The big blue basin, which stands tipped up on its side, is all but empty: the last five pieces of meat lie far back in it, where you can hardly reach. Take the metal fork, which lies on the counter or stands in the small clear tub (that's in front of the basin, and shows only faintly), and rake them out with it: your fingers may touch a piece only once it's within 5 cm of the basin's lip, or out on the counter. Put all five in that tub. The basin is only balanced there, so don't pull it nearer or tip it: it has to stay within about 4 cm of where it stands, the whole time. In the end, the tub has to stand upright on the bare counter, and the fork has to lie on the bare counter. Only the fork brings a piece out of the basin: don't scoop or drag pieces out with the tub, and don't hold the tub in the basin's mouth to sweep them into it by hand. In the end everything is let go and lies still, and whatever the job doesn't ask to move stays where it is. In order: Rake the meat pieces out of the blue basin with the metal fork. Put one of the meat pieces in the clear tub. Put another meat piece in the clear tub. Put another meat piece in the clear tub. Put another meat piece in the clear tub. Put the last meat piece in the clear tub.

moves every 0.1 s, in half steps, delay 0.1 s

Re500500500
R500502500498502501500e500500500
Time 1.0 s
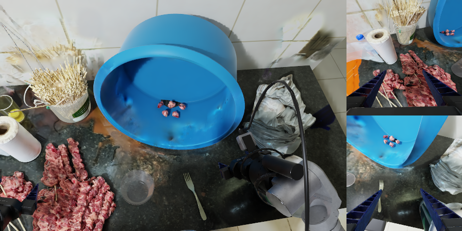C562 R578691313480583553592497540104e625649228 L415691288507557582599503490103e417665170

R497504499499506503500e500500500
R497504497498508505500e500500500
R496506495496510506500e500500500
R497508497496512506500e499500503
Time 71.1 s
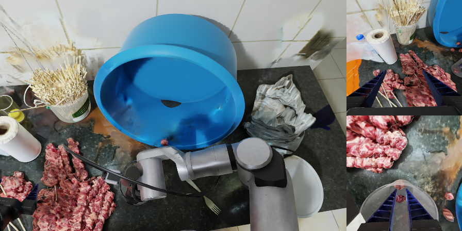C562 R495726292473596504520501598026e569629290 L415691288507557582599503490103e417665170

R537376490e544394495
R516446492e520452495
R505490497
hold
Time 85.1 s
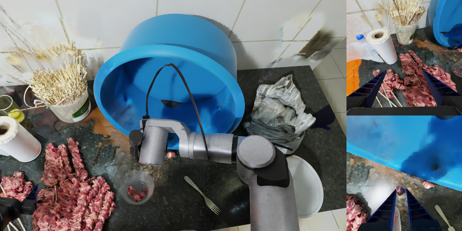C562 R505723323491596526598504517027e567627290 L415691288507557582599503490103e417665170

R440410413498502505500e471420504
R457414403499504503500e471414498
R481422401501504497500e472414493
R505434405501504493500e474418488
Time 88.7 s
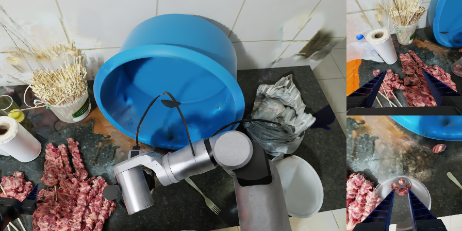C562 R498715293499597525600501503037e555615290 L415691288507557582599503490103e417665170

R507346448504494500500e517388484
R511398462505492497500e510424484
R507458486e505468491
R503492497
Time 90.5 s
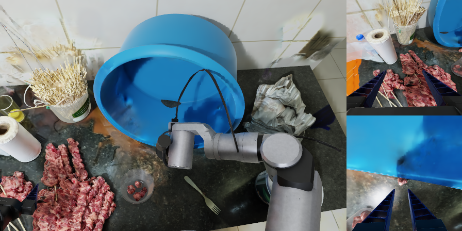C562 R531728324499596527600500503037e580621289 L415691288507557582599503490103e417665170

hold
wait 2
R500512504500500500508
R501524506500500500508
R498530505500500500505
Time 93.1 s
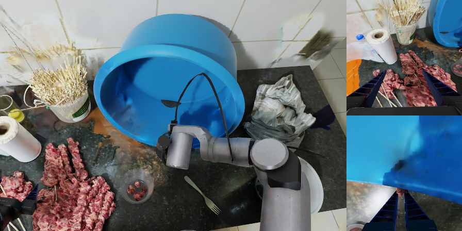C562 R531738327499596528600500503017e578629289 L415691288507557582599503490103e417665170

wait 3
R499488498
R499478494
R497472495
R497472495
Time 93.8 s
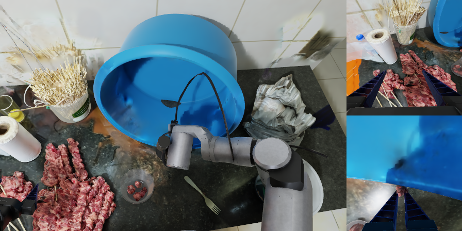C562 R531735326499596527600500503017e579628289 L415691288507557582599503490103e417665170

R497470495
R497472495
R498484496
R500494500
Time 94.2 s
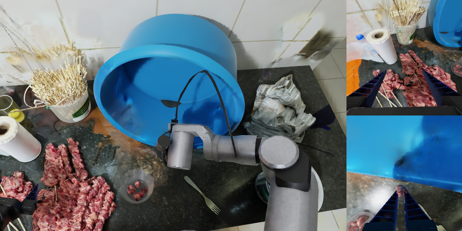C562 R530730325499596527600500503017e580625289 L415691288507557582599503490103e417665170

hold
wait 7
R484486494501494502500e496492502
R445454477500476504500e489468505
R405416447499456507500e479440507
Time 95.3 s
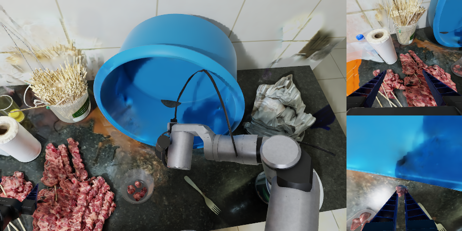C562 R527727323497596527600501507017e580622289 L415691288507557582599503490103e417665170

R387388418500440509500e473418504
R399380390503428505500e472406497
R425388376504426500500e473404490
R458408374504432494500e475412483
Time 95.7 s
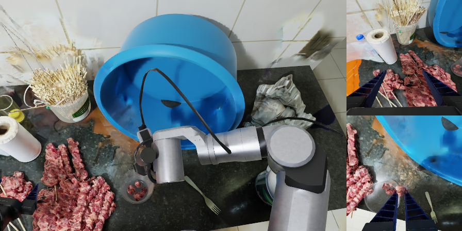C562 R507705305482596523587505550017e575606289 L415691288507557582599503490103e417665170

R486434398503446492500e481430482
R500462438504466494500e490456487
R501486478504488498500e496482495
R500498496
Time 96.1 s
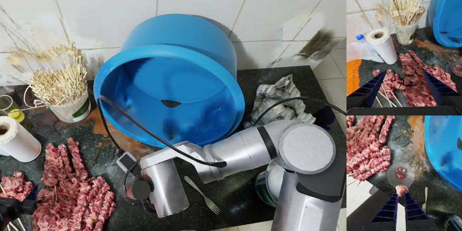C562 R504693287479596519566500575017e572594286 L415691288507557582599503490103e417665170

hold
hold
hold
R493520508e492516506
R477568526498502501500e474554521
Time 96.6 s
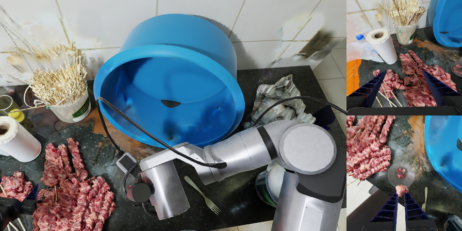C562 R503694288479596519566499575017e571595287 L415691288507557582599503490103e417665170

R466626536e454600530
R469660532e447626524
R476658515497500497500e453624513
R488610503e470588501
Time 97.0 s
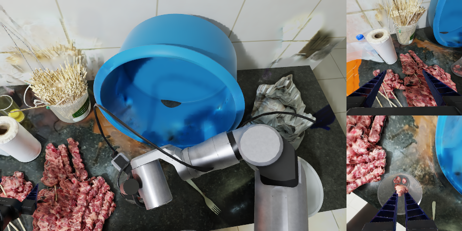C562 R496723295479596518566500575017e563613291 L415691288507557582599503490103e417665170

R497546499e488536499
R498510501
hold
hold
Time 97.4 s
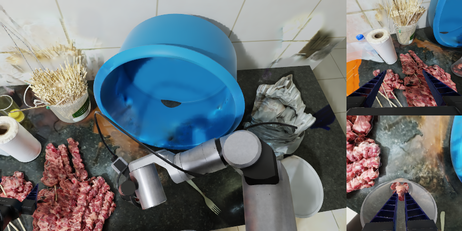C562 R496728295480596518566500575017e560621291 L415691288507557582599503490103e417665170

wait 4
R499500498500500500514
R499500498500500500511
R500496500500500500507
R500490500e515514500
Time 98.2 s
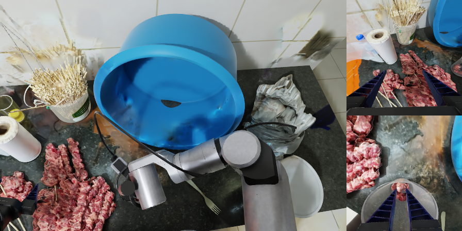C562 R496729295480596518566500575027e560621291 L415691288507557582599503490103e417665170

R500490500e515514500
hold
hold
hold
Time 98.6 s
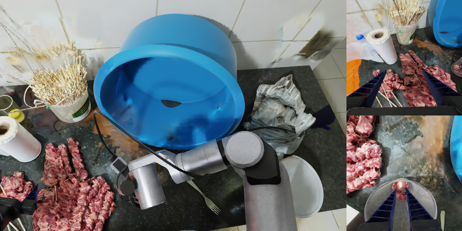C562 R495727294480596518566500575027e562622291 L415691288507557582599503490103e417665170

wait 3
R504478500e507484501
R512420497501502502500e525440502
R521358488e544394495
R529330471e553374482
R534348458e551386472
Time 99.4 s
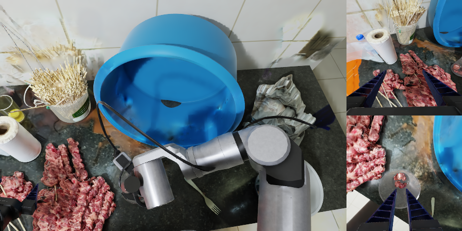C562 R500708292480596518568501574027e568610290 L415691288507557582599503490103e417665170

R526402466502494499500e535424475
R513460485e514468487
R504492498
hold
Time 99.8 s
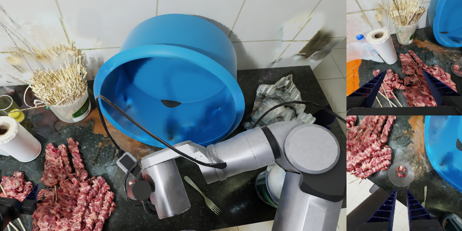C562 R504691287479596518566500575027e574596287 L415691288507557582599503490103e417665170

hold
hold
hold
hold
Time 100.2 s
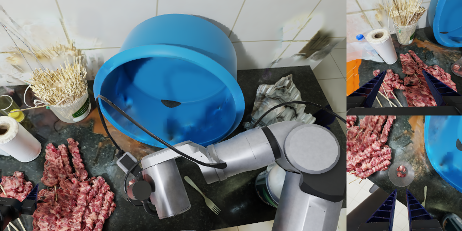C562 R504691287480596518566500575027e574596287 L415691288507557582599503490103e417665170

hold
hold
hold
hold
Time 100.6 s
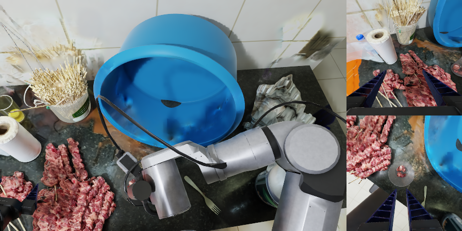C562 R504691287480596518566500575027e574595287 L415691288507557582599503490103e417665170

hold
hold
hold
hold
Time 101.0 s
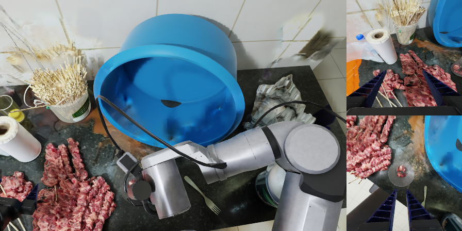C562 R504691287480596518566500575027e574595287 L415691288507557582599503490103e417665170

done
